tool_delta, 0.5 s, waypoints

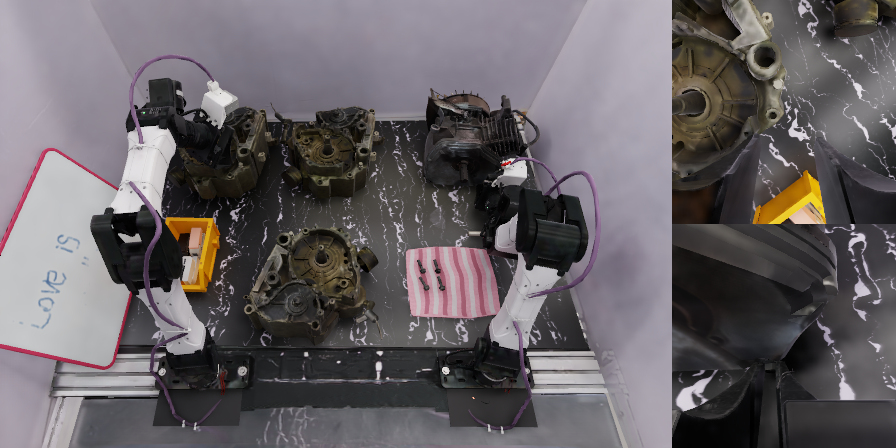R 400 914 661, 4 23 97, 99 9 -6, 10. L -270 749 635, 42 74 52, 77 0 -63, 40. Camera 949, 0 86 51, 100 0 0

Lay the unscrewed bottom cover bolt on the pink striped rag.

R495502492497498498490 L500500500500500500501
